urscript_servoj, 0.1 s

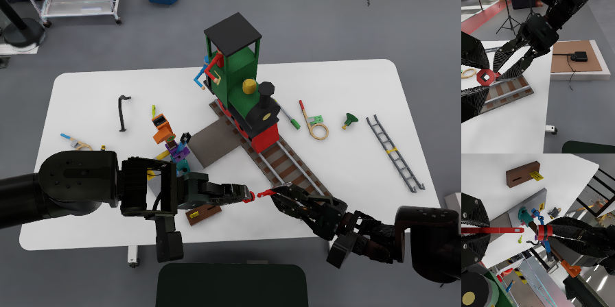R joints -76 -74 126 -113 -2 -23 -23, 357 -111 143, 50 82 -26, 69 -20 70, 8. L joints -85 59 -105 -126 -25 -12 -23, 332 -33 201, 10 -77 -63, -4 63 -77, 23. Camera 161 -12 856, 39 1 -92, 0 -100 -1
servoj([-1.3204, -1.2936, 2.2075, -1.9637, -0.0431, -0.3953, -0.4005]) # right
rq_move(234) # right
servoj([-1.4912, 1.0232, -1.8409, -2.2050, -0.4358, -0.2173, -0.3993]) # left
rq_move(194) # left

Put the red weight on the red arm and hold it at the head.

servoj([-1.3172, -1.3004, 2.2073, -2.0022, -0.0497, -0.3680, -0.4119]) # right
rq_move(255) # right
rq_move(255) # left
